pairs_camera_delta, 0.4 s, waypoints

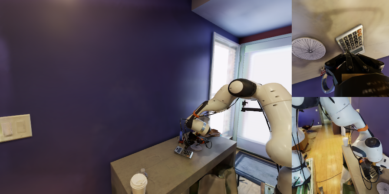R 361 460 1065, -37 88 29, -82 -17 -54, 0. Camera 636, -1 -99 -13

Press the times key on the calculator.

position x=+0 y=+9 z=+0 rotation rx=-0.1 ry=+0.0 rz=+0.0 grip=+1
